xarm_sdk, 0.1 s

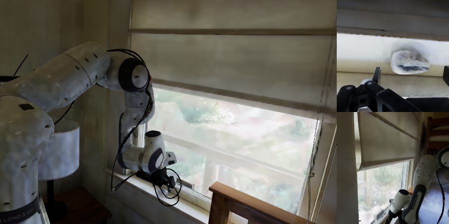R 621 201 -74, 33 12 -94, -37 93 -1, 88. Camera -21 -592 560, 61 76 -22, 79 -61 9
arm.set_servo_cartesian([620.7, 201.3, -74.4, -179.4, 20.5, -158.3])
arm.set_gripper_position(850)

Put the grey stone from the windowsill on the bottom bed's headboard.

arm.set_servo_cartesian([626.2, 204.9, -86.4, -180.0, 19.8, -159.4])
